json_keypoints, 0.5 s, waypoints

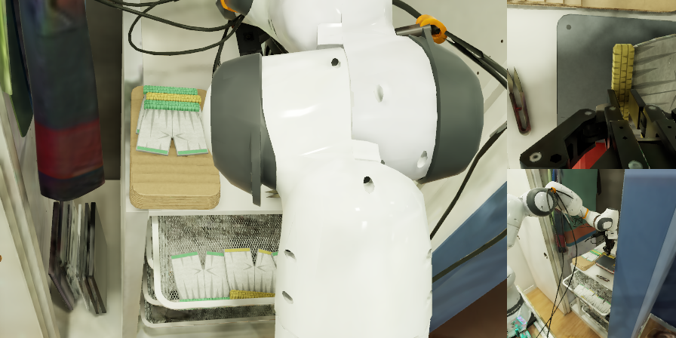R 689 -71 116, -4 2 -100, 100 7 -3, 17. Camera -10 184 885, 55 -22 -81, -9 -98 20
{"arm": {"points": [693.3, -72.8, 236.2, 670.6, -72.0, 117.0, 707.5, -69.5, 115.7]}}

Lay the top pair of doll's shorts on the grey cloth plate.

{"arm": {"points": [636.7, -78.3, 206.3, 626.2, -78.7, 86.4, 646.1, -77.1, 86.3]}}
